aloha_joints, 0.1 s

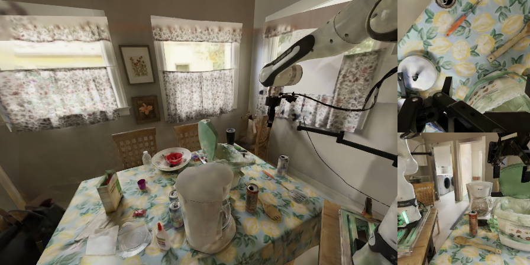R joints -22 6 -19 -111 6 117 -61, 445 -365 379, 1 6 -100, -32 94 5, 88. Camera 221 478 662, 64 -68 -36, -74 -67 -7
[-0.381, 0.110, -0.338, -1.945, 0.103, 2.035, -1.073, 1.00]

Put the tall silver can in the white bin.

[-0.424, 0.097, -0.358, -2.007, 0.139, 2.104, -1.294, 1.00]
